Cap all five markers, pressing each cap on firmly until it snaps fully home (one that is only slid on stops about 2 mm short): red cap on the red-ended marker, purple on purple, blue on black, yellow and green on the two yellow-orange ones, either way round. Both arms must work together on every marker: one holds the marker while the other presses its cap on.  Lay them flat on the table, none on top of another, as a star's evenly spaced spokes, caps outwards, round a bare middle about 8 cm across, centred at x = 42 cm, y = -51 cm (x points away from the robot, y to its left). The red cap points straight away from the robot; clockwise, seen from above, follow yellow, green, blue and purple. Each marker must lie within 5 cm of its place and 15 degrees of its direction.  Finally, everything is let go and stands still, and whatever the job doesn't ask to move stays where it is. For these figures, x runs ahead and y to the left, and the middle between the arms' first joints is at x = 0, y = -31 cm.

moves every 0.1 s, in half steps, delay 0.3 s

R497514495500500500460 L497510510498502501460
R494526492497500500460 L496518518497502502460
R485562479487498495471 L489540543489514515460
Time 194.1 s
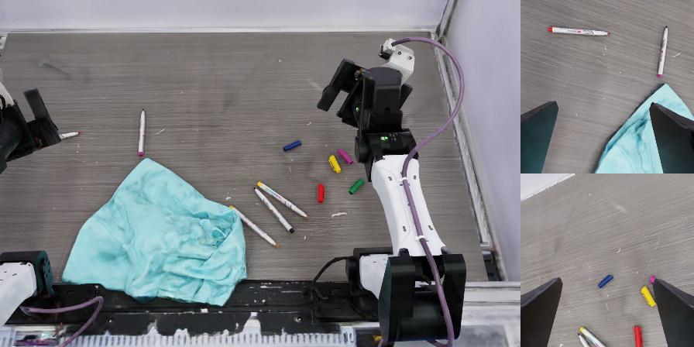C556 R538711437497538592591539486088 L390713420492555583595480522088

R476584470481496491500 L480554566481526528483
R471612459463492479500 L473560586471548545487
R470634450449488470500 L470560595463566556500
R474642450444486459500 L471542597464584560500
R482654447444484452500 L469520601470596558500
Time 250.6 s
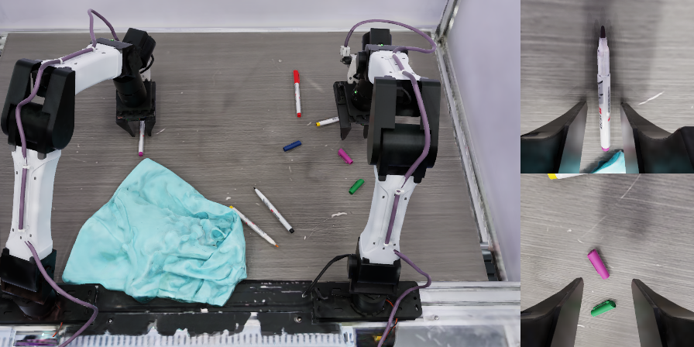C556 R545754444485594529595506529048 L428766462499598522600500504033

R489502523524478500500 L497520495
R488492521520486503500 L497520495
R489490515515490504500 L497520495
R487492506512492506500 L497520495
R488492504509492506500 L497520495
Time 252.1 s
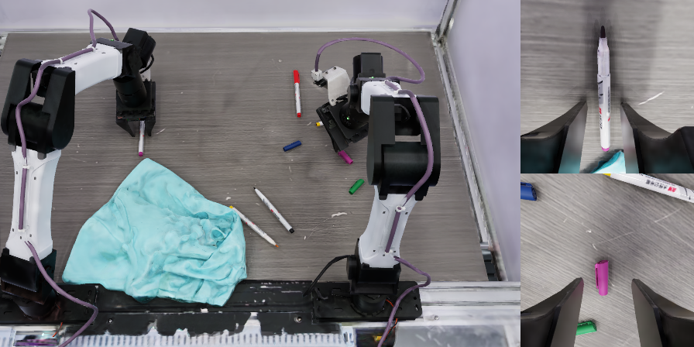C556 R541757445478588541584495555048 L428766462499598522600500504033

R499514496493502500488 L496508498498498501500
R500528493488502501488 L498498501503498500500
R500542490484502499491 L498498501503500500468
R500554486480502500500 L498498501503500500468
R500552486480502500500 L497500500501500502479
R502540489484502499500 L497500500501500502493
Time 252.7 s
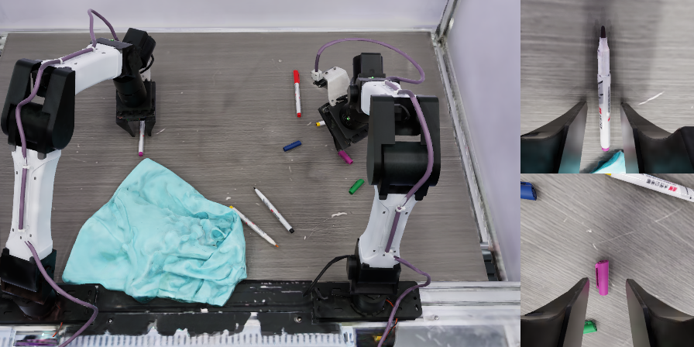C556 R541758445478589540584496555036 L428766462500597522600499504023

R501530492487504499500 L497500500501500502493
R503526493490504500500 L494500499501500502493
R503526493490502500500 L498480504506500501493
R503524493490502500500 L500462507510500497493
R503522493492502499481 L502434513517500496493
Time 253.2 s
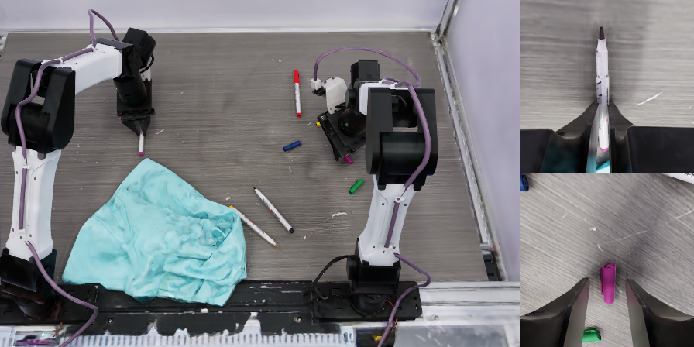C556 R541764443478592534584500555036 L429766462500597522600499504009

R501518494492502499481 L502406520524500493493
R502516496493502500486 L506384518524500493493
R502514496493504500500 L509368513521500492493
R502514496493502500482 L531350488509518489493
R500514497493502500482 L552338466497534485493
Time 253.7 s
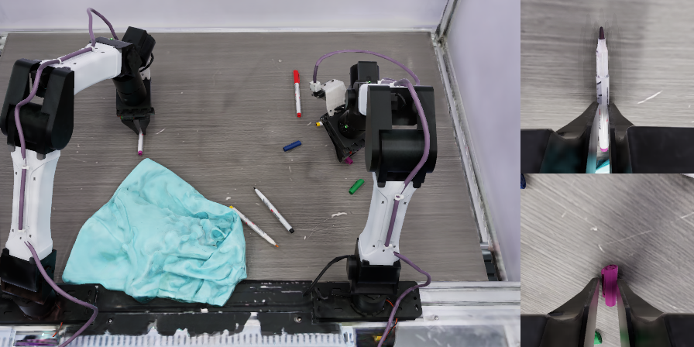C556 R541766443478592532584501555018 L428762463500597526600499505009

R502514496493502500488 L578364434484562474493
R502514496494502499488 L602396403474588467493
R501514494494502499488 L613444376465604458493
R501512494 L614470367462612453493
R501496502502502499490 L622482371465608447493
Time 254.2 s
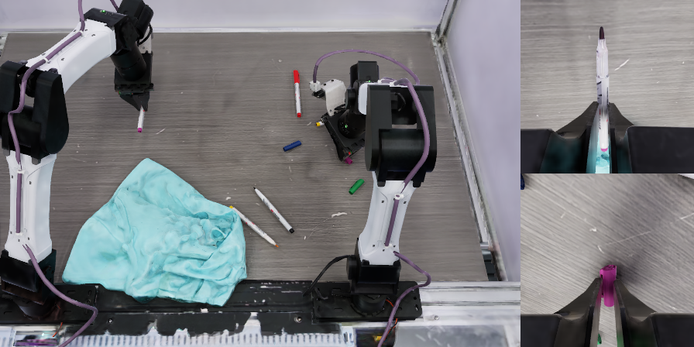C556 R541766443478592532583501555013 L436744461511596524599492488009

R503476508507502500490 L627488375467604443493
R503454515516502498490 L621486384473586448493
R502430520523502498490 L613476393478568452493
R491410521523506498490 L587462419488544462493
R481398518520510500490 L563458440491526470493
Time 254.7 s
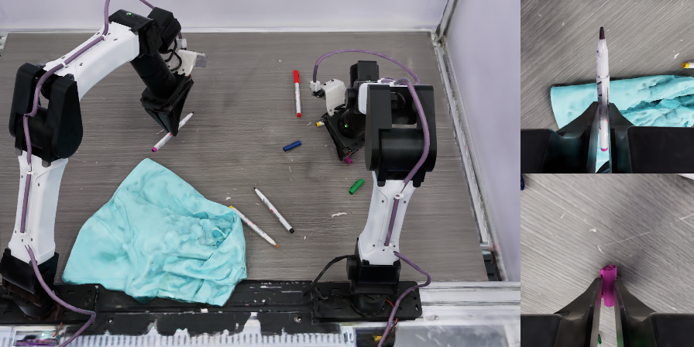C556 R541766443478592532583501555013 L456745440536592488572464441009

R448402517517546510490 L537462462494514477493
R423406520519580520490 L521464475494510482493
R409416521524608537490 L516466481496508483493
R408422526533624550490 L513468484497506485493
R418438526537630569490 L513468484497506485493
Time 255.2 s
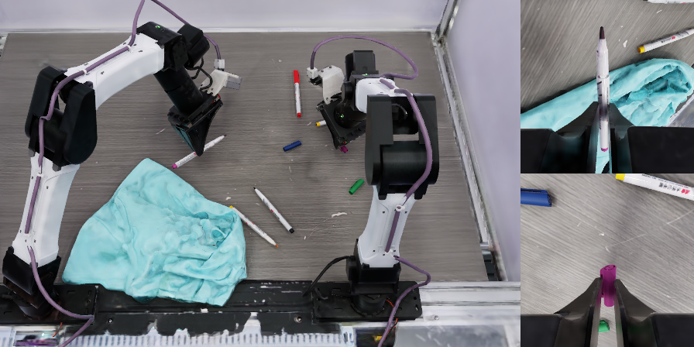C556 R534755444480589540589500546013 L466744431543587477557454432009

R425448529540632580490 L511468485497506485493
R422446536543624595490 L510470486498506487493
R417438542547618604490 L508472487499504491493
R408430543548608613490 L503474490500502493493
R405424543549602617490 L501478494
